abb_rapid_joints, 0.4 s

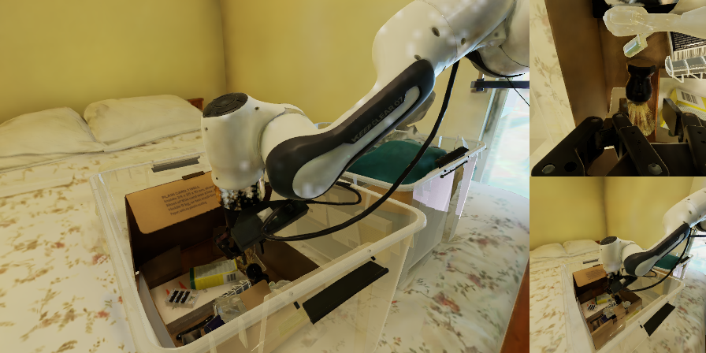R joints 23 50 25 -79 -38 118 69, 571 439 17, 14 -21 -97, 13 97 -19, 41. Camera 164 747 422, 69 -60 -40, -66 -75 -2
MoveAbsJ [23.4,50.2,25.0,-79.2,-38.2,118.5,69.4], vmax, fine, tool0;
g_MoveTo 41.0;

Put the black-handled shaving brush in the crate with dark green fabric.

MoveAbsJ [23.3,53.2,23.5,-79.7,-39.4,122.0,69.9], vmax, fine, tool0;
g_MoveTo 40.5;
